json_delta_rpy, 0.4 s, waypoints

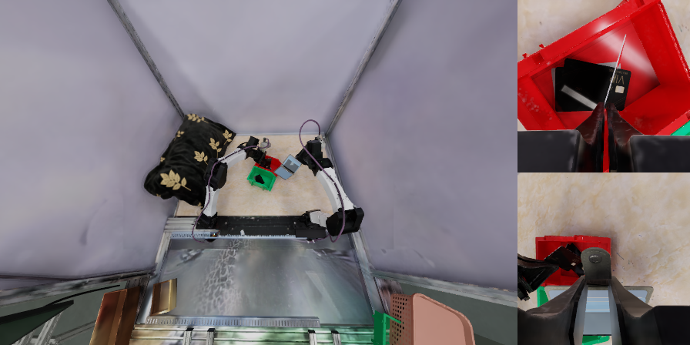R 346 -240 248, 78 3 -62, -36 -80 -49, 20. L 418 -30 81, 22 -65 -73, -78 -57 27, 2. Camera -165 -26 972, 49 3 -87, 0 -100 -4

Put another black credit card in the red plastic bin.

{"right": {"position": {"x": 0.0, "y": 0.1, "z": 0.1}, "grip": 0.00}, "left": {"position": {"x": -2.8, "y": 4.9, "z": -8.1}, "rotation": {"roll": 1.0, "pitch": 1.4, "yaw": 0.5}, "grip": 0.00}}
